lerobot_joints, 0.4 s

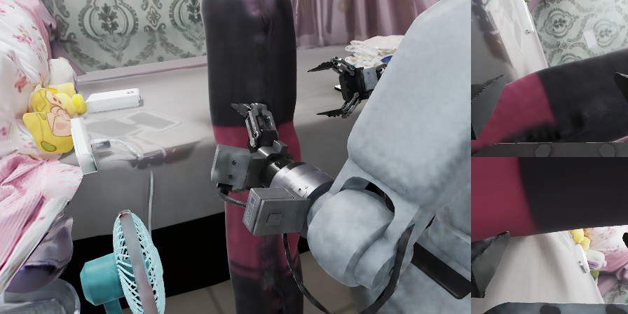R joints -37 70 -67 87 -40 5 21, 188 289 79, 16 99 -4, 47 -4 88, 98. L joints -49 58 133 -64 -118 9 85, 30 575 109, 100 6 3, -1 -29 96, 98. Camera -463 773 353, 81 -35 -48, -42 -91 -6
{"right_j1.pos": -37.3, "right_j2.pos": 70.2, "right_j3.pos": -66.9, "right_j4.pos": 86.6, "right_j5.pos": -40.1, "right_j6.pos": 4.6, "right_j7.pos": 21.2, "right_grip.pos": 100, "left_j1.pos": -49.1, "left_j2.pos": 57.8, "left_j3.pos": 132.9, "left_j4.pos": -63.8, "left_j5.pos": -117.9, "left_j6.pos": 8.7, "left_j7.pos": 84.8, "left_grip.pos": 100}

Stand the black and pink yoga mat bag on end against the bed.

{"done": true}
